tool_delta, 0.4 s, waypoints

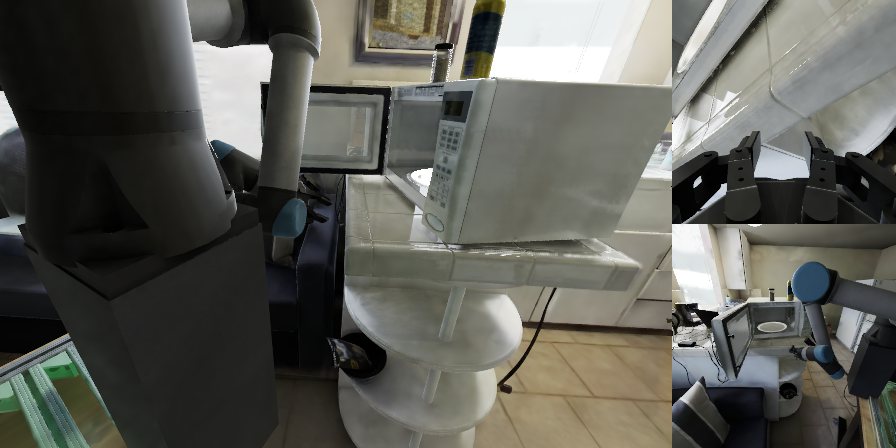R -23 276 667, 79 52 32, -14 67 -72, 40. Camera 857, 2 43 90, 100 -4 0

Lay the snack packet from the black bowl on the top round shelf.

R379652574491501542500
